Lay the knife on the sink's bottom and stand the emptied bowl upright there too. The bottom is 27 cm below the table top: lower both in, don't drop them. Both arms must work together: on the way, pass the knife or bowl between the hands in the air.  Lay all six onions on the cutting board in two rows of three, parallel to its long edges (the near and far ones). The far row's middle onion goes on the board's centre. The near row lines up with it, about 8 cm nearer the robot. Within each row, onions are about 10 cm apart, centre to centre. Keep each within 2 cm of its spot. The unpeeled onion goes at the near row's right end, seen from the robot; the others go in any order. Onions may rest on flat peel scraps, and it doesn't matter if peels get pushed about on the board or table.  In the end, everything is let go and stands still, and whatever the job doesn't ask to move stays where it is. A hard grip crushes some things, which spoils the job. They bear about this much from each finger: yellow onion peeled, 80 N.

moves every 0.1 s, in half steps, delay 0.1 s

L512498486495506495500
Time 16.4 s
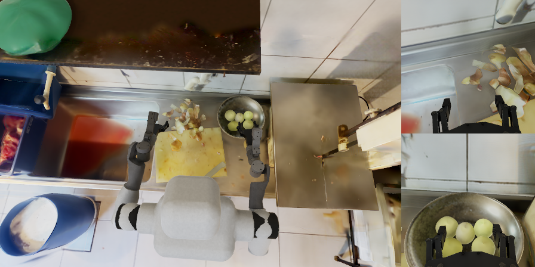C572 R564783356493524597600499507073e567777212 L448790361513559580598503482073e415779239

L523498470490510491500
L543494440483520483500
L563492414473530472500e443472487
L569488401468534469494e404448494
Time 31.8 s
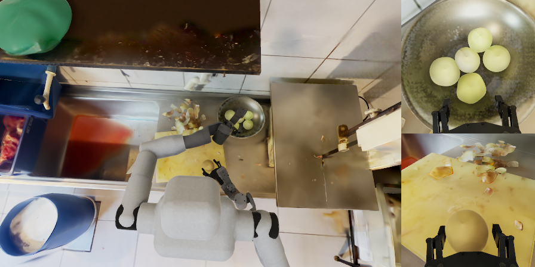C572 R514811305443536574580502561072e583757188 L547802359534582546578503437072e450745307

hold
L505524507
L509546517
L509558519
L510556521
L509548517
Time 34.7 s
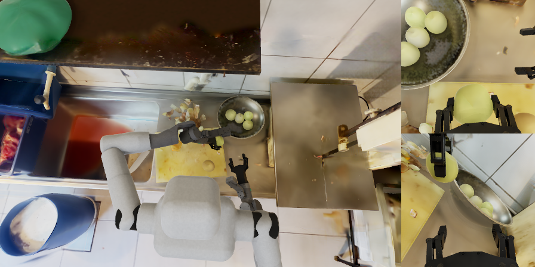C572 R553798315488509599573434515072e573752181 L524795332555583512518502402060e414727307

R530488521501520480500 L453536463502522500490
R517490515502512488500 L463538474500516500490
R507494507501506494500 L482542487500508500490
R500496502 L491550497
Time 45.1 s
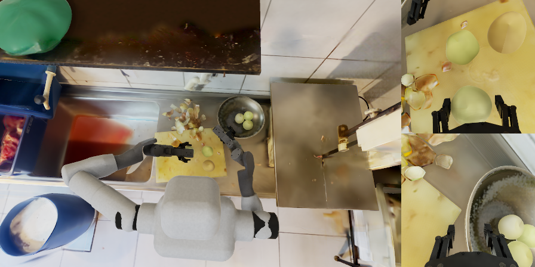C572 R537806353480566573568456558040e568780228 L489812322562577514494522403072e383727279

R496498501500500500466e507500503
R498498500500500500486e509498503
R500498502500500500494
R500498502500500500494
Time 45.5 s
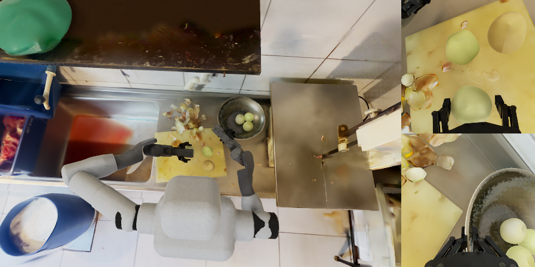C572 R536806353479566572569457559006e568780229 L489812322562577514494522403072e383727279

R500498502500500500494
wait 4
R501496480500498500494 L491476497
R500496462500494500494 L483450497
R499496443502492500494 L514430520496500501500
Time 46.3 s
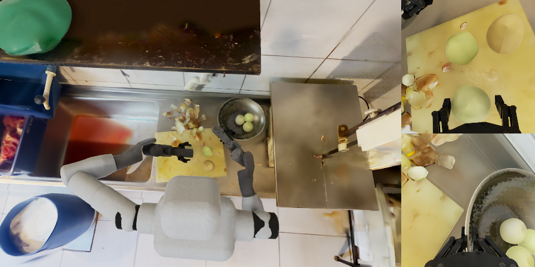C572 R536806349478566571568458560006e569779225 L487807322562577513494521402072e383726280

R500496437502492500494 L550424542492500499500
R501498435500492500494 L588440564492500499500
R502500437500492500494 L604464574490500502500
R502500451500494500494 L615480572490502500495
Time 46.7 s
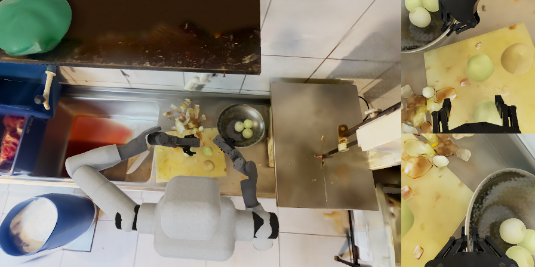C572 R536806339474566571564457563007e572777216 L499797330562578508495514401072e390725288

R500500464500496500494 L616486574492500499495e609528581
R501500482 L615496568494500499500e613532566
R501500492 L620502563495500495500
L619512557497500494500
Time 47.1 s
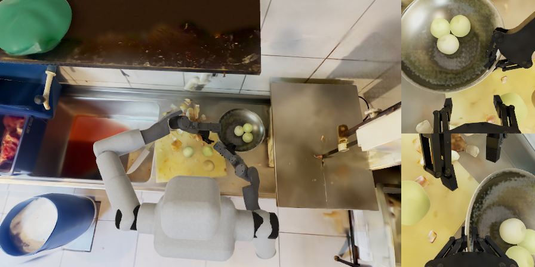C572 R536806333473566570563457565007e573774209 L523794344563578503494509401068e412730305

L619518555501500494500
L603526546501500494500
L587534536
L554540519
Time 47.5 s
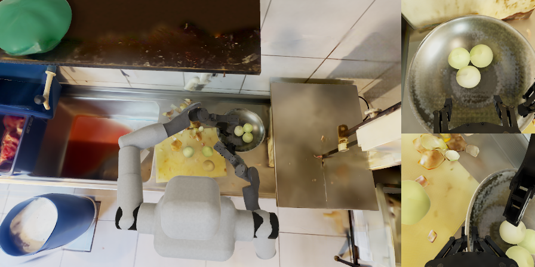C572 R536806333473566570563457565007e573774209 L545797354567574503494509401068e433733311

L531538505
L508526501
L502512500
L498506500
